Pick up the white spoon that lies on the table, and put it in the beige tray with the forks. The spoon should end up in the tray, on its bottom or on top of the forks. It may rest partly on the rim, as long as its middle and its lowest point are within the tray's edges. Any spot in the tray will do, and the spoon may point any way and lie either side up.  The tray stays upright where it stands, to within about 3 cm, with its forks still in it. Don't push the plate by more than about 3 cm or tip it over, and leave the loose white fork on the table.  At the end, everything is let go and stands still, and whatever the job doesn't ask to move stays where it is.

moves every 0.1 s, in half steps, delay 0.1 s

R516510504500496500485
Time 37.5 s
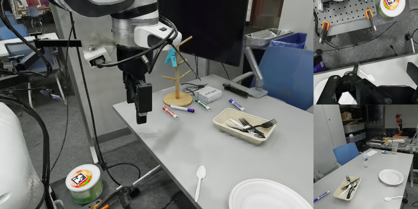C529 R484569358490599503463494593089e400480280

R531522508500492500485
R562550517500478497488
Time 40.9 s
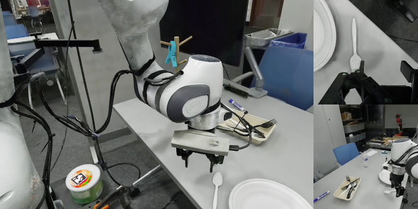C529 R527627369500600500404500530061e466474326

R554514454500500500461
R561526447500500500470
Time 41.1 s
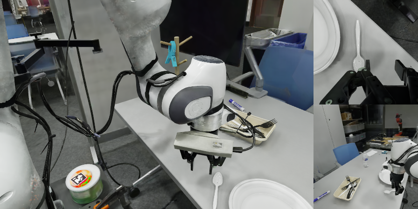C529 R529628367500600499404500530047e466475326

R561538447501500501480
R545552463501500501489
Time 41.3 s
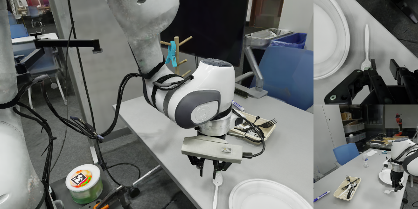C529 R535630362501600499404501529024e470476326

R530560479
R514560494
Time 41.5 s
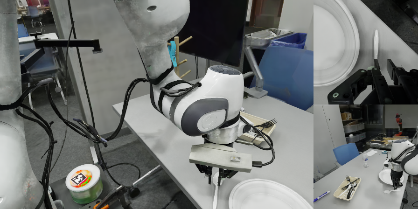C529 R538633359501600499404501529022e474478327

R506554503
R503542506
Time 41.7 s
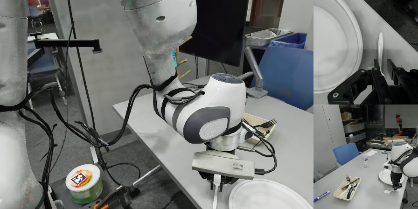C529 R538638358501600498404501529022e477481328

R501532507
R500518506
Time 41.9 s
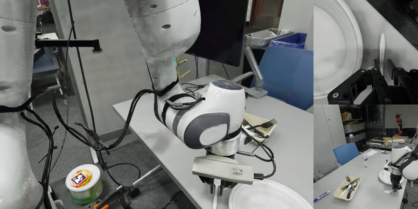C529 R538641358501600498404502529022e479483330

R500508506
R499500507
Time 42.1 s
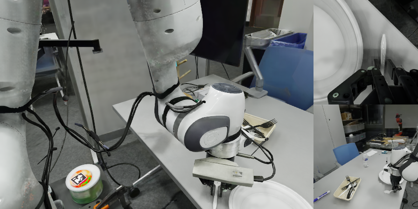C529 R538642358501600498404502528022e480483330

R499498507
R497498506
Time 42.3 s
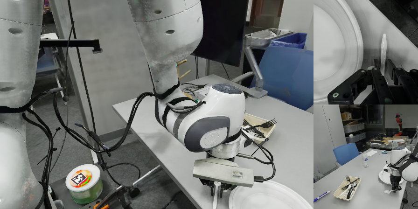C529 R539642359501600498404502528022e480483330

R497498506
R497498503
